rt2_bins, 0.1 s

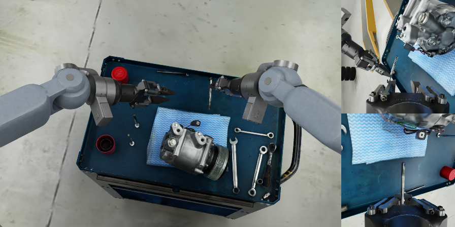R 593 -50 116, 27 51 -82, -5 86 51, 7. L 521 67 162, 31 -76 -57, -35 46 -81, 33. Camera 129 -8 1160, 32 6 -94, 18 -98 0

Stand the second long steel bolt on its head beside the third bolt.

0 128 131 129 130 127 127 255 129 125 128 129 124 126 173
